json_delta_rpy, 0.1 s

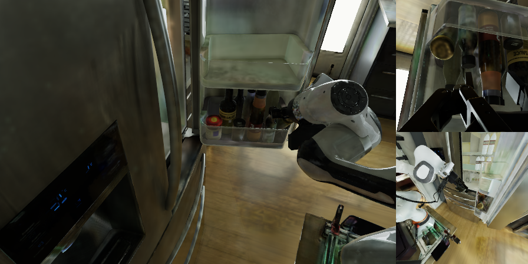R 330 -304 510, 37 -62 -69, 84 54 -4, 45. Camera 272 430 1066, 32 -66 -68, -90 -44 0

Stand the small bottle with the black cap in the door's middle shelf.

{"arm": {"position": {"x": 0.7, "y": 0.3, "z": -2.8}, "grip": 0.50}}
